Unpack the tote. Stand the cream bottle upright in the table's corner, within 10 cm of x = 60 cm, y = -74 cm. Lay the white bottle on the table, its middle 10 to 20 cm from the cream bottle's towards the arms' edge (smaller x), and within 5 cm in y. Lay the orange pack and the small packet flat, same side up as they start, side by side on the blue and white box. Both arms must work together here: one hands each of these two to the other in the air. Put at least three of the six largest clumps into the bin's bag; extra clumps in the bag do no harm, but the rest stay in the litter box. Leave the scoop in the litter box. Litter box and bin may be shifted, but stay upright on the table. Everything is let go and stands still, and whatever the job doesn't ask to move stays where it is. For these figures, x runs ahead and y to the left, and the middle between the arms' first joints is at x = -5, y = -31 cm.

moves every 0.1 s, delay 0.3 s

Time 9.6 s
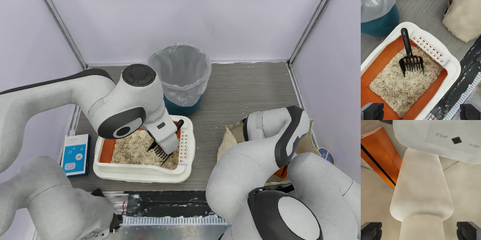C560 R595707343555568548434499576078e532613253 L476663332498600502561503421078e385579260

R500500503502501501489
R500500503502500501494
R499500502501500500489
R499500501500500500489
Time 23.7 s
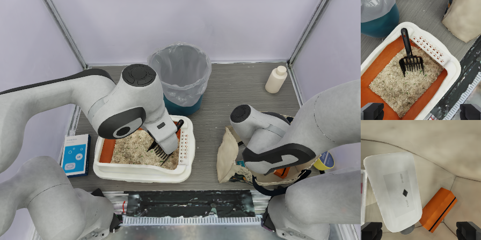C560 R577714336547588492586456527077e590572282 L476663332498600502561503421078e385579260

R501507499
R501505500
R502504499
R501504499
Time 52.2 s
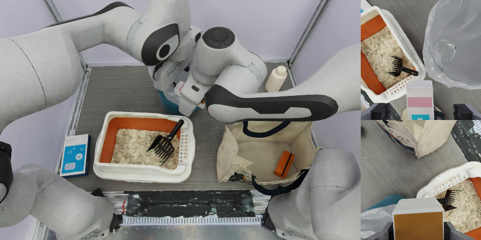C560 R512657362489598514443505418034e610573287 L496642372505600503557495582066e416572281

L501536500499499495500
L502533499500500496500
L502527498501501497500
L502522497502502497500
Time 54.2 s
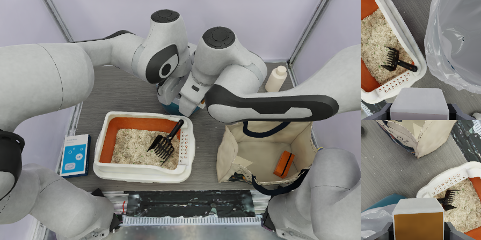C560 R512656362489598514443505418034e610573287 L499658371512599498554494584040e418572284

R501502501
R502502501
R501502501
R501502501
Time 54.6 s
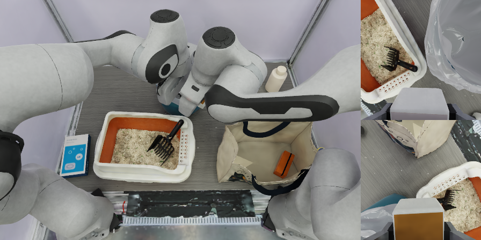C560 R512656362489598514443505418034e610573287 L499658371513599498555494584040e418572284

R502502500
R502502500
R502502500
R502502500
R502502500
R502502500
R502502500
R502502500
R502502500499501499540
R502502500499501499540
R500500501500500500531
R496495501501499500510 L505501496
R495493502 L508502494
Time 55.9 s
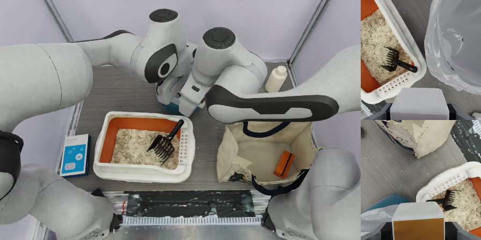C560 R513657362490599513442505419057e610573287 L498657371513599499554494584040e418572284

R495493502 L508502495
R495494502 L507502496
R496495501 L499502501499499500500
R498498501 L492502505499497500500
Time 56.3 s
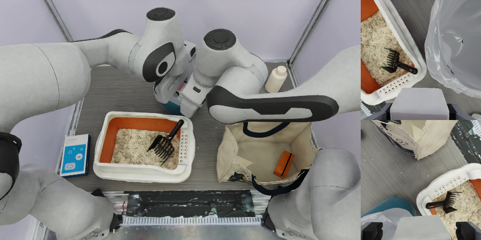C560 R513658361490599513442505419076e610573287 L497657371513599499554494584040e417572283

L484501509498496499500
L478501511498494499500
L472500513497493498500
L468498513497493498500
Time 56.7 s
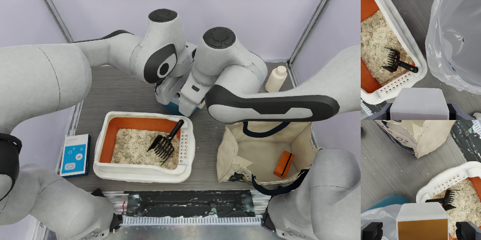C560 R512656362489598514442505418076e610573287 L497657371512599498555495584040e417572283

R513503499499502496500 L462497514497495497500
R526504497497504492500 L457497514497496497500
R550507494496508484500 L448499513497500497500
R569509490495511479500 L442500512497503497500
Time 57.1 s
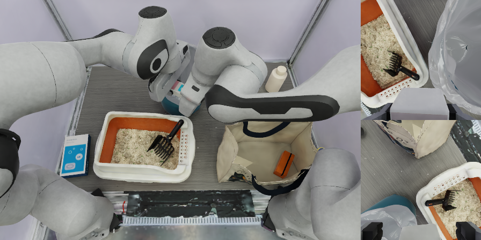C560 R512657361490599514442505418076e610573287 L490658375513599497549497587040e416572283

R582510486495515475500 L440503508498508497500
R588513482495517474500 L440505505499512496500
R589518478496520473500 L444508501500516496500
R589522476496521472500 L446511498500519497500
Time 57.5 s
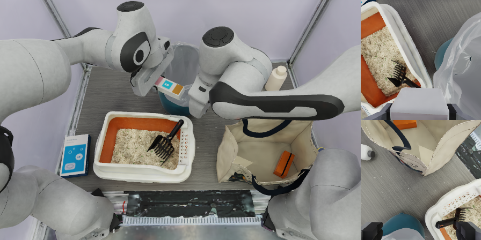C560 R526659360508599507439511422076e612573285 L475658379514599494550499587040e413572282

R583527475498522474500 L446515495501523497500
R578530475500521475500 L443518494502526497500
R569533474503519478500 L439523492503530498500
R561536473506517480500 L437526490504532498500
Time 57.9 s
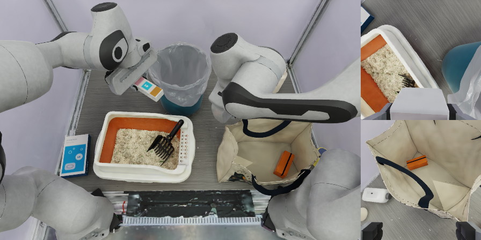C560 R556664355541591494429528435076e615574281 L457662380515598490565498576040e409572279

R553539473508515483500 L436529488505535498500
R547542472510514485500 L436532487507536498500
R541546474512513488500e503501496 L436535486507538498500
R536549477514512490500e500500500 L437538484507539498500
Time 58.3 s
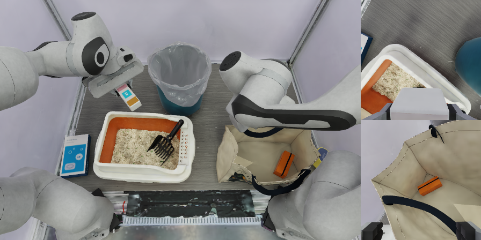C560 R575674349558580486426545450076e615574279 L439670378514598486585495552040e406572278

R530553480516512493500 L438540483507539498500
R527557482518512494500 L440541483507540498500
R524560486521515495500 L444541484507539499500
R522563488524517495500 L448540485506538499500
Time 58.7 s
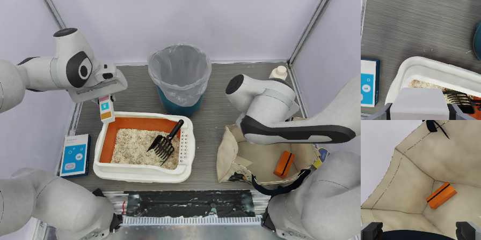C560 R585683343566574486428558463076e614574278 L423679374512598485597492521040e403572277

R519561492525519497500 L452541487506537500500
R517558495526521498500 L454543489505537501500
R516553498527523500500 L458543491504536502500
R515550500527524502500 L461542493504535503500
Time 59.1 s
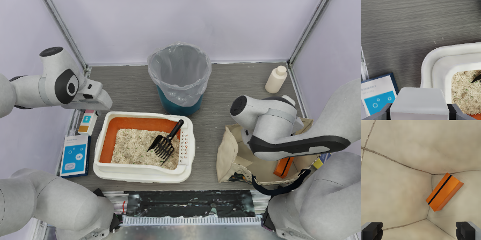C560 R592698340569572492428568488076e609573282 L407691368509599486598489482040e401572277

R512543498524522503500 L466541495503534504500
R510538496521520503500 L468539496503533504500
R506527495514514503500 L471539497503534505500
R503518495508508503500 L472540497503534505500
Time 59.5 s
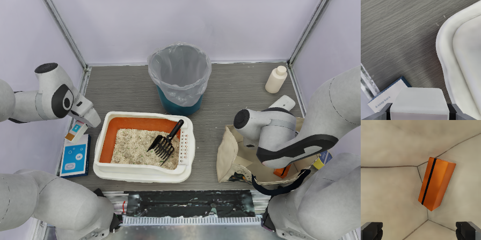C560 R596711340569572497430568522076e598572292 L396702363504599488585490448040e401572283

R501511496504504503500 L477536499503531505500
R499507498503502503500 L480533499502528506500
R499506498502502503500 L486523502501519505500
R499506498502502503500 L490514503501512504500
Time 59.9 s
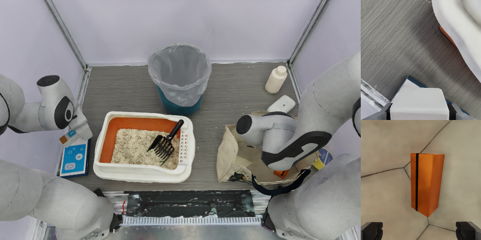C560 R599718339569573498434563540076e592574299 L389714361498600491561494421040e403573294

R500506497 L493507505501506503500
R500504497 L494503506501503502500
R500503496 L494501506502502502500
R500501497 L494501506502502502500
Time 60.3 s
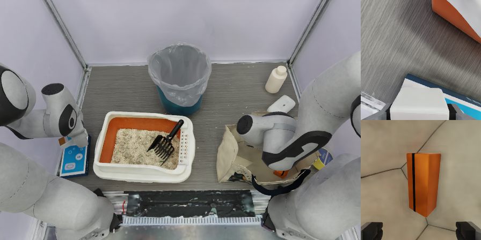C560 R598719340567574499433561542076e592574299 L387719360494599491549495413040e405574302

L495501505
L496501503
L497501502
L499501501
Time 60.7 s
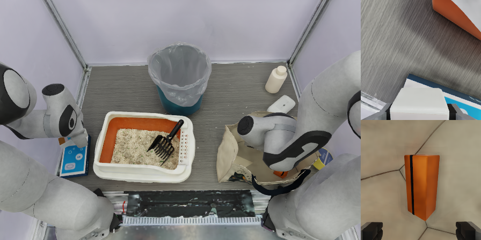C560 R598720339567575498433561543076e592574300 L386719361493599493548497412040e406575303

hold
hold
hold
hold
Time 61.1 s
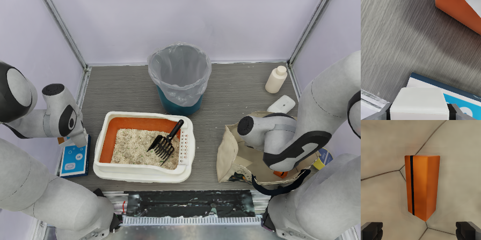C560 R599720339567575498433561543076e592574300 L385720361492599493547498412040e406575304

hold
L499507500500506504500
L498515500499513508500
L497523499499518511500
L498529499498519513500
L498528499497517512500
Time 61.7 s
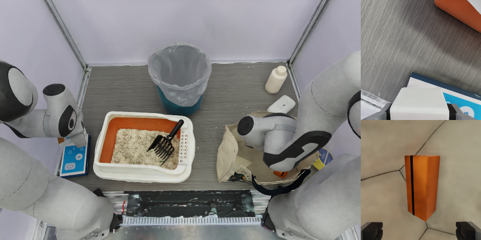C560 R598720339567575498433561543076e592574300 L385720362490599494543499410040e407575305

L497526500497515511500
L497518502498509508500
L496511503499505505500
L497506503499501503500
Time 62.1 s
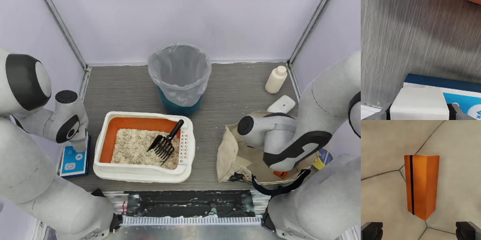C560 R598720339566575499433560543076e592574300 L385727361477597496522501403040e412579315

L497502502
L498501501500499501517
L499500500500499500517
L499500500500499500512
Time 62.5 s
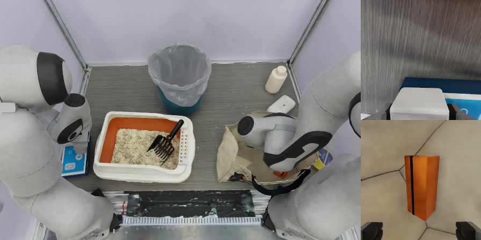C560 R598720339566575499433560543076e592574300 L384730361473596496517501402040e417582320

L500501499
hold
hold
hold
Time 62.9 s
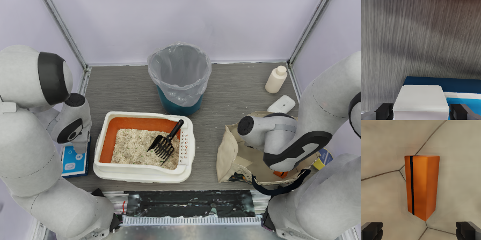C560 R598720339566575499433560543076e592574300 L384730362473596496518501402057e417582321

hold
hold
hold
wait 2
R503506500505506500500
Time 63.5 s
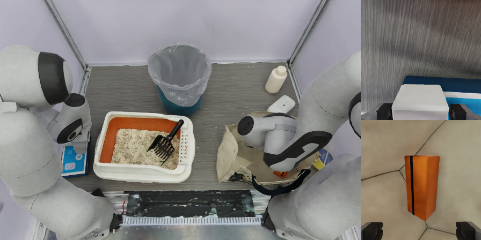C560 R598720339566575499433560543076e592574300 L383730361473596496518501402056e417582321

R505512499511512501500
R507520499518518502500
R508527497521521503500
R508530496522522503500
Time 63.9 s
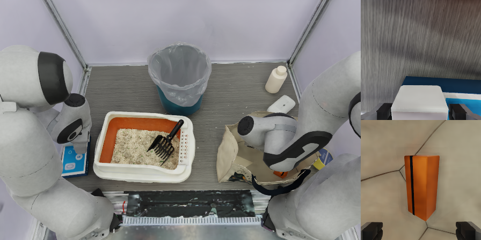C560 R599720339567575499434560545076e592574300 L384730361473596496518501402056e417582321

R507531496521523502500
R506527497518520502500
R505524499515517502500
R504519502510512502500
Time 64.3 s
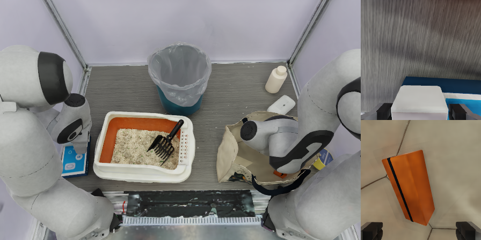C560 R600724338565576503443547567076e589575304 L384730361473596496518501402056e417582321

R502516503505508502500
R501513503503505502500
R500511503501503501500
R500509503501503501500
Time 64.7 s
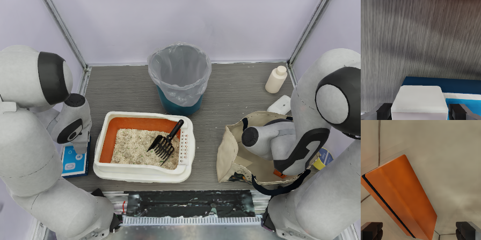C560 R602729337565576505453536581076e584578310 L384730361473596496518501402056e417582321

R500508503501503501500
R500508503501503502500
R499507502501502502500
R500507502
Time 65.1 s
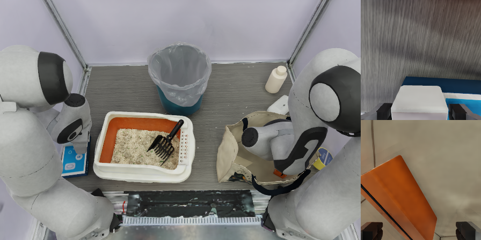C560 R602730337565576504454535582076e583579312 L384730361473596496518501402056e417582321

R501505501
R501503501
hold
hold
